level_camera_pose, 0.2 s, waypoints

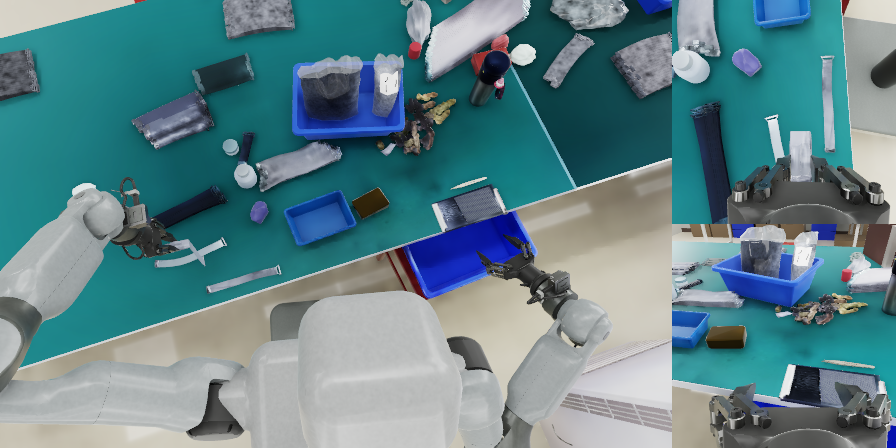R 408 1131 288, -42 56 71, 87 1 50, 89. L -421 1061 269, 20 98 6, 27 1 -96, 23. Camera 1326, -1 96 29, 100 1 0
R602783322458556571587501550089 L395765317520598506527501404023

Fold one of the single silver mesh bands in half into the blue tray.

L395765317520598506527500404015
